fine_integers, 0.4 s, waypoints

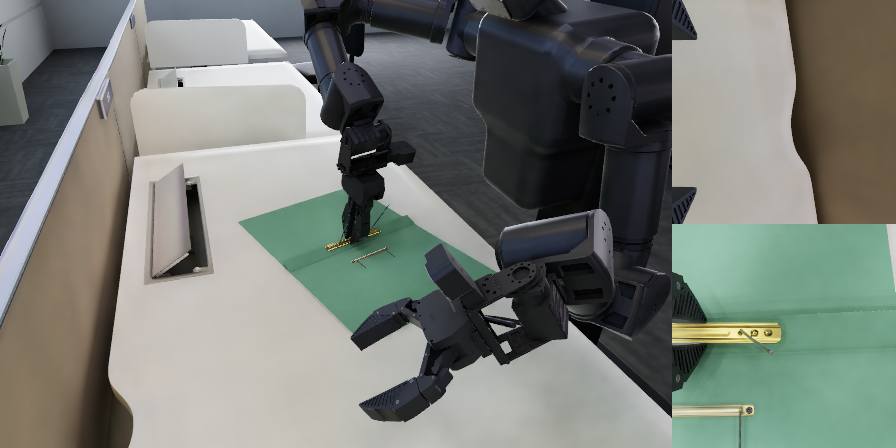R 307 -122 23, 5 -20 -98, -24 95 -21, 16. L 488 354 124, 80 -20 -56, -25 -97 -3, 108. Camera 639 757 609, -27 -82 -51, -95 31 0
30659,-12207,2253,-3772,30754,-3230,1596,48780,35376,12355,26700,-3657,14189,10780

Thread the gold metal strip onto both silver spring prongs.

31056,-11944,2292,-2791,30911,-3260,962,48780,35376,12355,26700,-3657,14189,10780
